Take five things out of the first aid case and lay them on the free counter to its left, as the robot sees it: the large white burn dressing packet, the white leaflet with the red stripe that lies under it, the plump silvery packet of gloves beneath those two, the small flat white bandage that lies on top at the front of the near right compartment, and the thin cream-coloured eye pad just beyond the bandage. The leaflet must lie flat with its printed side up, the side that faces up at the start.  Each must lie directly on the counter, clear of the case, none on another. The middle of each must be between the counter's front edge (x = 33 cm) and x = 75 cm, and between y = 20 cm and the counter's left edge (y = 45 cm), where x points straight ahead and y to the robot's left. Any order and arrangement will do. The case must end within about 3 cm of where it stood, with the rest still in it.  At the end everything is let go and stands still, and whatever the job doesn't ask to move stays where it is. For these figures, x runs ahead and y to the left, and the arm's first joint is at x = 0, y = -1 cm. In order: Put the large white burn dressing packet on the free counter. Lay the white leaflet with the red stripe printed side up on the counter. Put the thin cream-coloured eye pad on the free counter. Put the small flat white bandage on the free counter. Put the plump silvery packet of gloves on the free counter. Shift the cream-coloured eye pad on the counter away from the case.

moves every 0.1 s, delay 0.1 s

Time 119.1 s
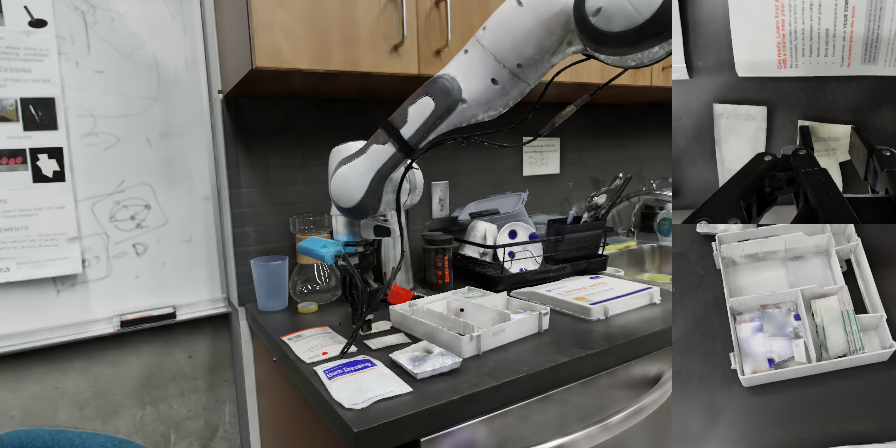C507 R506577453501600500458501591033e587461382

R499497502
R499499502
R499499502
R499499502
R499499502
R499499502
hold
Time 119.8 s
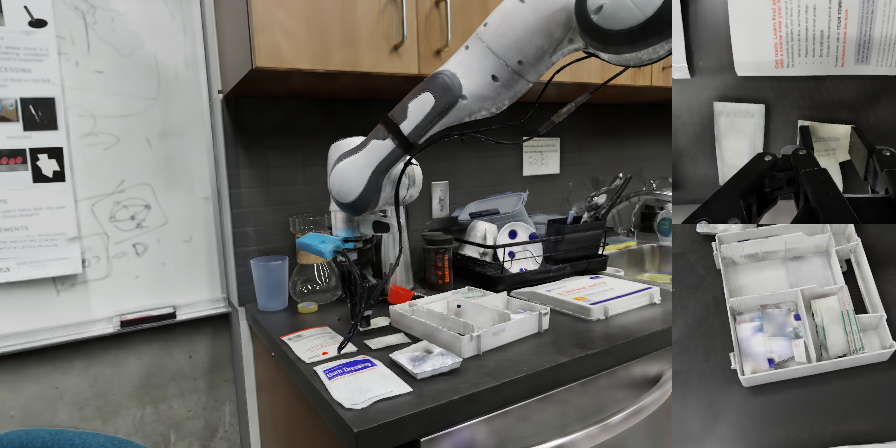C507 R506575454500600500458500591033e587461381

hold
hold
hold
R495501506
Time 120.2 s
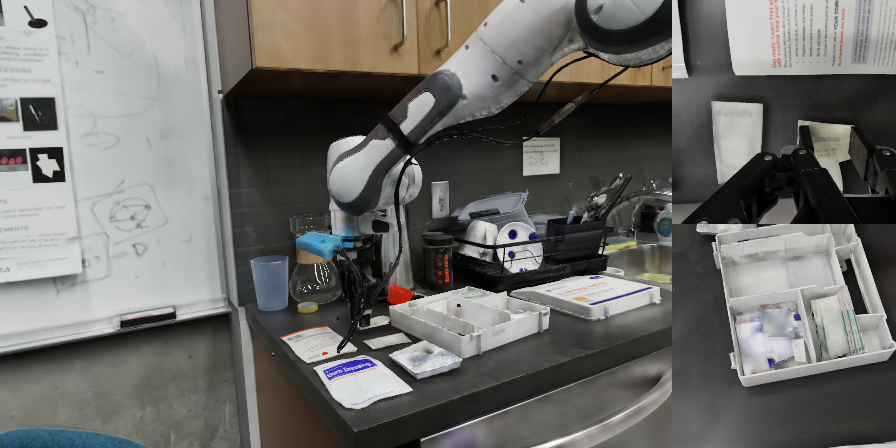C507 R505575454501600500458500591033e587461381

R491502512
R489503516
R489507517
R490510515
R491511513
